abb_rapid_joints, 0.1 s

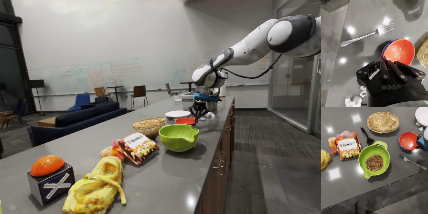R joints -9 47 11 -74 5 126 24, 774 27 54, 10 20 -98, 47 86 22, 6. Camera -17 615 341, 90 -39 -19, -41 -91 -8
MoveAbsJ [-8.6,47.2,10.6,-73.6,4.7,126.5,23.9], vmax, fine, tool0;
g_MoveTo 6.4;

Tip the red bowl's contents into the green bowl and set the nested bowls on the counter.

MoveAbsJ [-9.5,48.1,11.5,-73.7,6.3,128.7,22.7], vmax, fine, tool0;
g_MoveTo 0.0;
